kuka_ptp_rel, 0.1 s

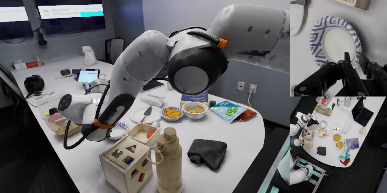R joints 38 72 -16 -60 -25 126 17, 714 259 67, 26 -50 -83, -42 71 -56, 24. Camera 30 534 592, 71 -56 -43, -65 -75 -9

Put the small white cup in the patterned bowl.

PTP_REL {A1 -0.82, A2 -0.91, A3 -0.10, A4 -0.84, A5 1.31, A6 -0.04, A7 2.15}
GRIP(24.1)
